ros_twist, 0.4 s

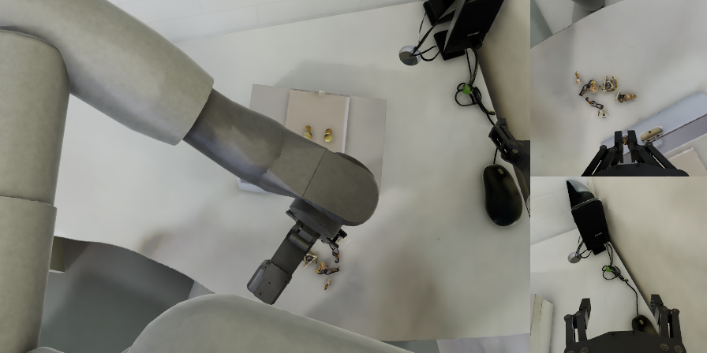R 474 -234 226, 82 10 -57, 12 -99 -1, 72. L 262 6 116, -1 0 -100, 31 95 0, 7. Camera 126 37 917, 23 8 -97, 32 -95 0

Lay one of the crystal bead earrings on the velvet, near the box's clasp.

right_twist: {linear: {x: 0.000, y: 0.000, z: 0.000}, angular: {x: 0.00, y: 0.00, z: 0.00}}
right_gripper: {position: 0.072}
left_twist: {linear: {x: 0.177, y: 0.084, z: 0.022}, angular: {x: 0.01, y: 0.01, z: 0.36}}
left_gripper: {position: 0.000}
